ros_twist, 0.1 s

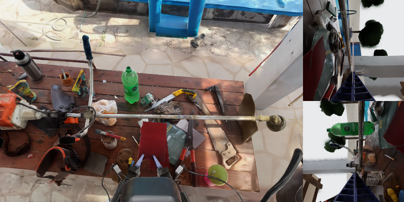R 335 -54 148, 93 36 0, 0 0 -100, 2. L 342 10 148, 92 -40 0, 0 0 100, 2. Camera 57 -19 1254, 49 -2 -87, -2 -100 1

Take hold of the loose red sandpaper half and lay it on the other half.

right_twist: {linear: {x: -0.007, y: -0.011, z: -0.062}, angular: {x: 0.02, y: 0.02, z: 0.00}}
right_gripper: {position: 0.000}
left_twist: {linear: {x: -0.007, y: -0.011, z: -0.062}, angular: {x: 0.01, y: 0.03, z: 0.00}}
left_gripper: {position: 0.000}
